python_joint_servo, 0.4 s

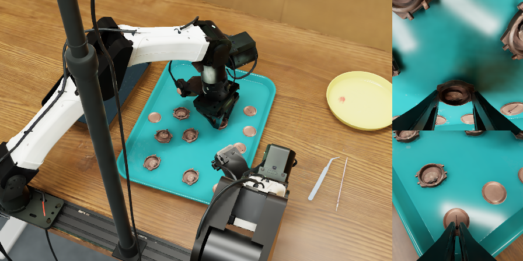R joints 0 65 12 -13 -35 -49, 193 -151 25, 34 58 -74, 85 -52 -2, 2. L joints -38 142 119 -64 9 -116, 370 -75 23, -6 -16 -99, 97 -24 -2, 37. Camera -343 -303 999, 55 22 -81, 38 -93 0
right.servo_j([0.007, 1.138, 0.211, -0.234, -0.617, -0.860])
right.gripper.move(0.002)
left.servo_j([-0.659, 2.478, 2.072, -1.118, 0.156, -2.025])
left.gripper.move(0.037)

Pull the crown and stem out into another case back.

right.servo_j([0.022, 1.120, 0.231, -0.260, -0.611, -0.844])
right.gripper.move(0.014)
left.servo_j([-0.660, 2.497, 2.134, -1.157, 0.157, -2.026])
left.gripper.move(0.058)
